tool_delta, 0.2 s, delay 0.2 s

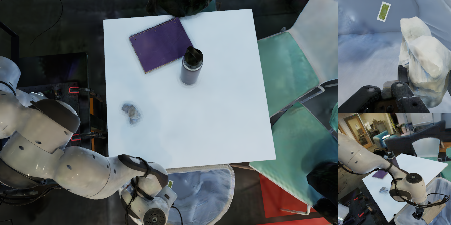R -48 1142 -182, -1 100 1, -100 -1 -3, 39. Camera 1116, 0 98 19, 100 0 0

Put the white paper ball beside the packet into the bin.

R505495495501501500532
